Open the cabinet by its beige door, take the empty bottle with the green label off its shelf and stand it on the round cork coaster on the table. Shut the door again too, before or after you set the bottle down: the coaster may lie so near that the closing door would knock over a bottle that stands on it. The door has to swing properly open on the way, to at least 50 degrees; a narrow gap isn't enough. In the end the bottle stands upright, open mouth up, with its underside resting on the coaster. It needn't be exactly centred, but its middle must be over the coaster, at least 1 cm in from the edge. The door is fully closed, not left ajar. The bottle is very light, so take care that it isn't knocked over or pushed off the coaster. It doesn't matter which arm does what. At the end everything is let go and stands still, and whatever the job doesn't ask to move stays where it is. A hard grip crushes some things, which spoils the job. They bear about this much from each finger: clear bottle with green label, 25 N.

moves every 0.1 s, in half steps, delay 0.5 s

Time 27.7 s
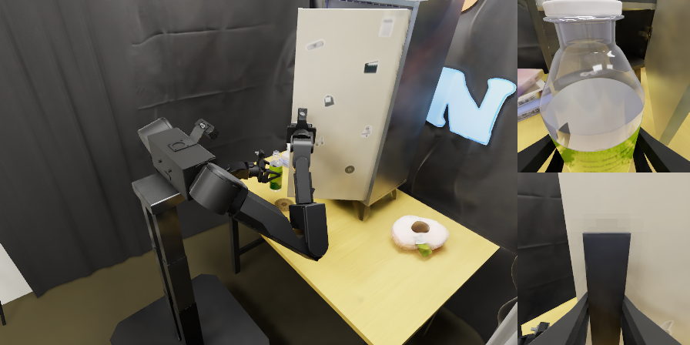C535 R540634531514499599599501486029e545692433 L522712553597516517517500401058e401720556

R536506606496532502490e470476607 L575520522
R544506602496534502490e467472602 L580518518
R546508599495534503490 L567534513
R548508587493532502490 L545548511
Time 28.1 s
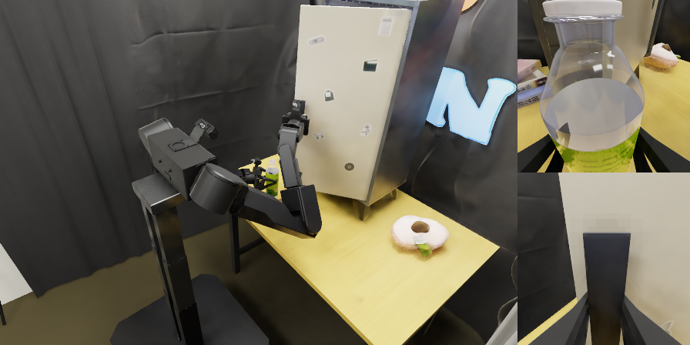C535 R544634550538498592592501462029e543689455 L519720554597518518519500402058e399721553

R547508579493528502490 L537548509
R543508565494524501490 L527536504
R539508557494522501490 L522530502
R533508545494518501490e491452539 L518516499
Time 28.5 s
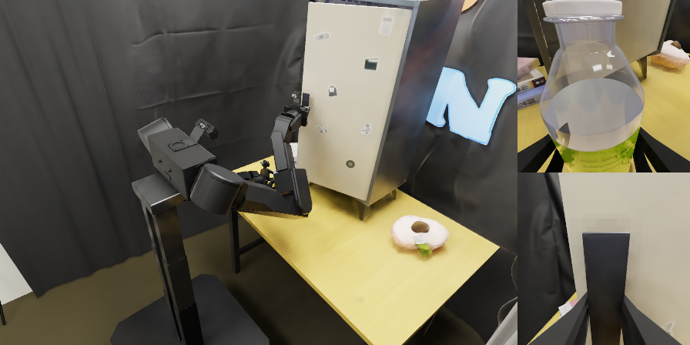C535 R553634568559498580580501441029e538685473 L531725557597516519520500402058e407722553

R528508538494516501490e496452530 L516512500
R519508528493512499490 L514510498
R514508521493508499490 L511510499
R504508514496504499490 L511510499
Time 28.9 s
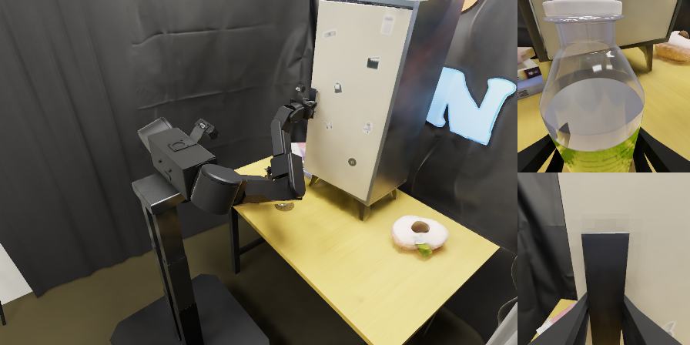C535 R562634580573499568568502427029e534677485 L533734558597517520520500402058e410722552

R502508510 L511508499
R502508507493500499490e504488501 L508508499
R503508505493500499490e506488499 L503508500
R499506507493500499490 L501508498
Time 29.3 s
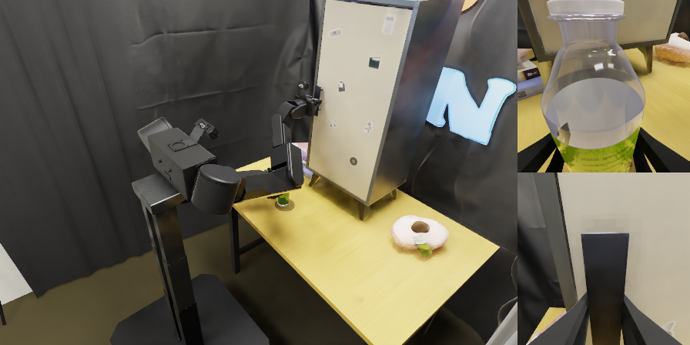C535 R567634584579499562562502421030e533671490 L534734558597515520520500402058e411722552

R501506506 L501506498
R501506506
R501506506
R501506506
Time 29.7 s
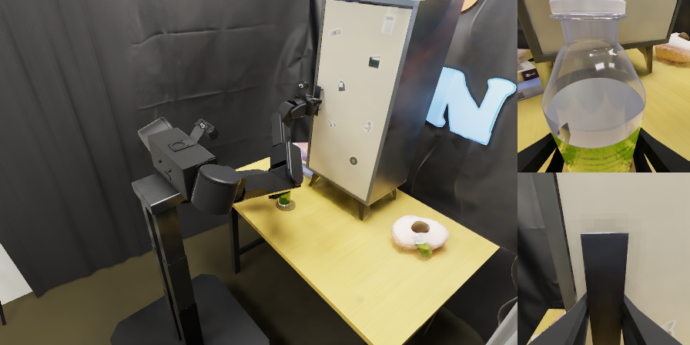C535 R567634584579499561561503421030e532670491 L536734558597515520520501402058e412722551

R501506506
R501506506
R501506506
R501506506
R501506506496500499532 L500502500502500501535
R501506506496500499532 L498502499502500501535
R501508506493500499528 L500488500501500496523
R495508506496498499508 L502478501501500493505
R498504503 L500482503
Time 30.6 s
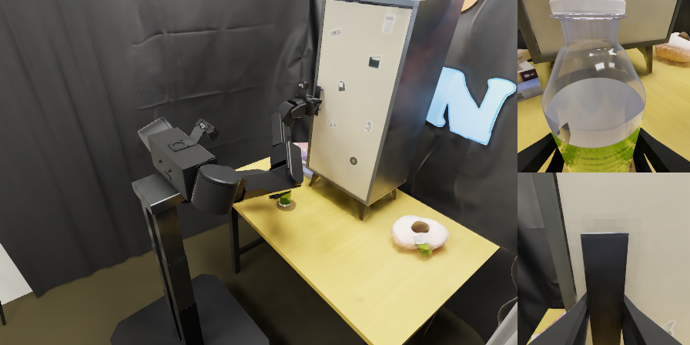C535 R567634584579499561561502421030e533670491 L536734558597515520520501402058e413722552

R498504503 L499486502
R499506502 L500488500
R486504492 L481490498
R475504480 L464490497
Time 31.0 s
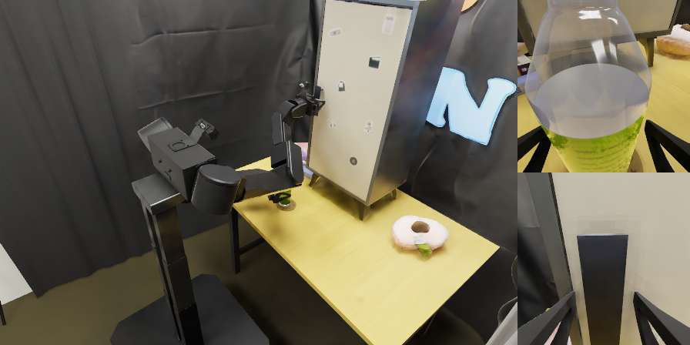C535 R567634584580500561561502420059e533669491 L536738558596519520520501402091e413722552

R453496463 L436488490
R437500454 L412488499
R431504455e516512477 L406484502
R434500458e516502480 L414478496
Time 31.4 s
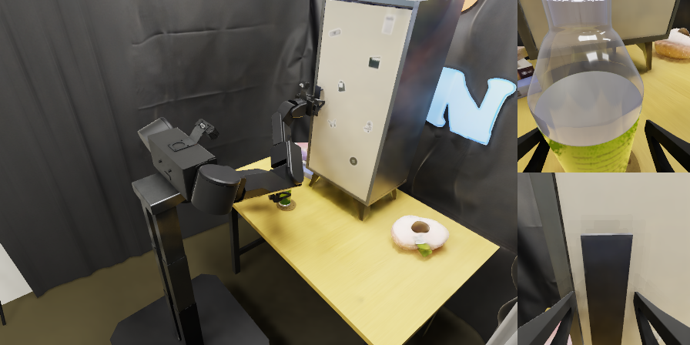C535 R567635585579502561561501421059e533670490 L536735557597516519519501402091e411722551

R447492468502496494500 L440478495
R457490476 L454484499
R474496487 L475492506
R489500491 L487498510
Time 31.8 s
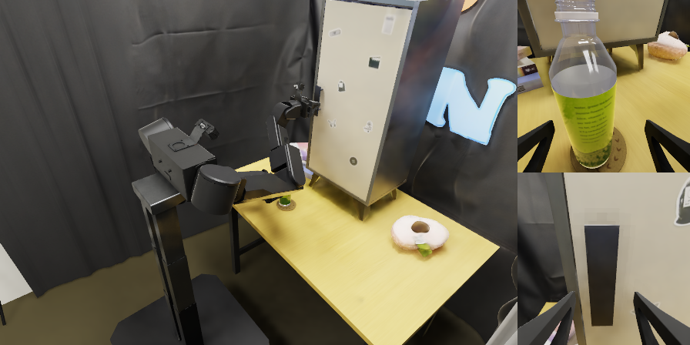C535 R558635577580503560560501420059e535671488 L523733553597517518518500402091e401723550

R495504493 L493502512
R495504493 L494500511
R494504495 L493502512
R494504495 L494500511
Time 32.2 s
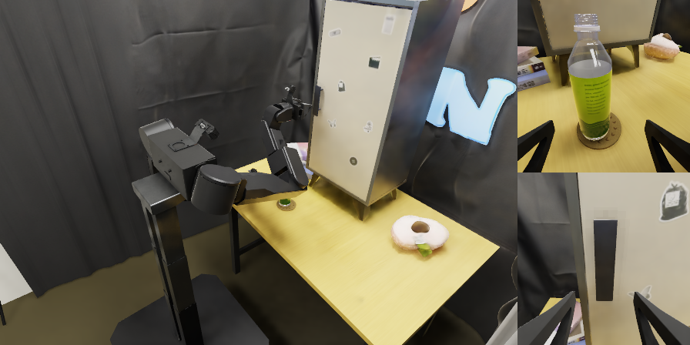C535 R551633573580500561561500420059e536671486 L514730551597515517518500402091e392722550

R497506498 L494502508
R498504499 L496502505
hold
hold
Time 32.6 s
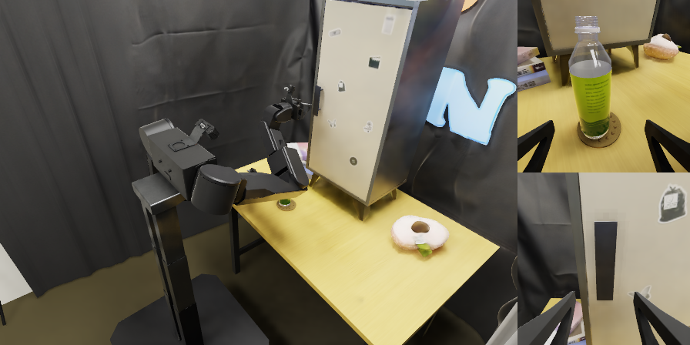C535 R551633572579500561561500421059e536671486 L514730551597516518518500402091e391722550

hold
hold
hold
hold
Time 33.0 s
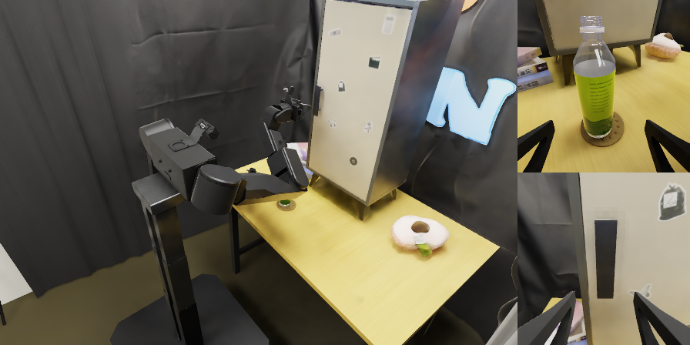C535 R551634572579500561561501421059e536672486 L514730552597516518518501402091e390721550

hold
hold
hold
hold
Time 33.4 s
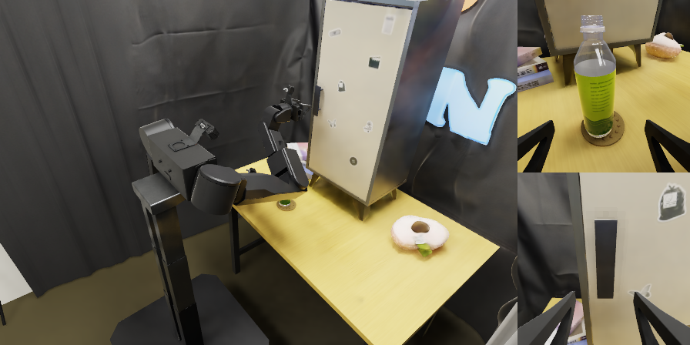C535 R551634572579500561561501421059e536672486 L514730552597516518518501402091e390721550

hold
hold
hold
hold
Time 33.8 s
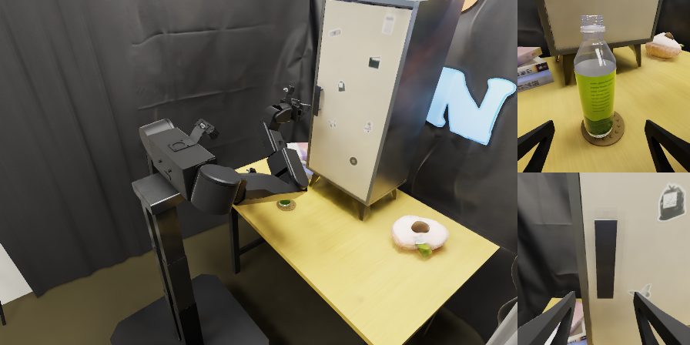C535 R551634572579500561561501421059e536672486 L514730552597516518519501402091e390721550

hold
hold
hold
hold
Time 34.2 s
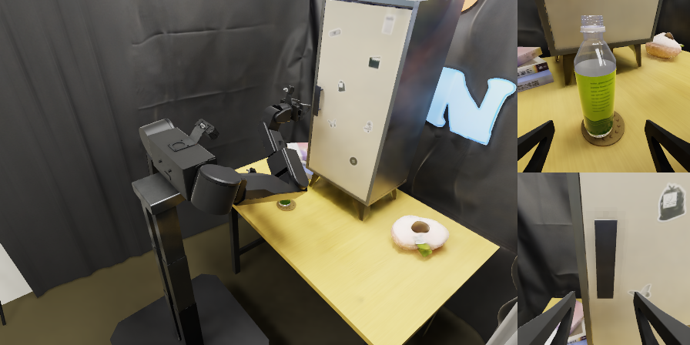C535 R551634572579500561561501421059e536672486 L514730552597516518519501402091e390721550

done
